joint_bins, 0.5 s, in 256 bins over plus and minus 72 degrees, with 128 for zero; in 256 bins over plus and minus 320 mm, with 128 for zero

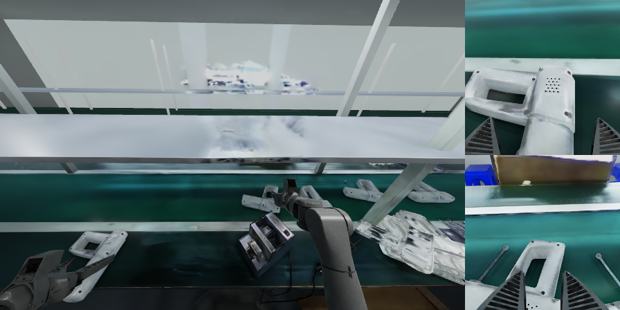R joints -62 3 -2 -140 3 -75 -10, 556 -234 118, 79 -7 -61, -8 -100 1, 45. L joints 112 13 -50 -135 -30 40 -19, 272 551 65, 70 16 -70, 12 -99 -10, 118. Base. Camera 44 25 665, 86 -1 -51, -1 -100 1

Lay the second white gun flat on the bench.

140 153 115 158 127 143 90 98 144 122 96 126 114 126 106 255 128 128 128
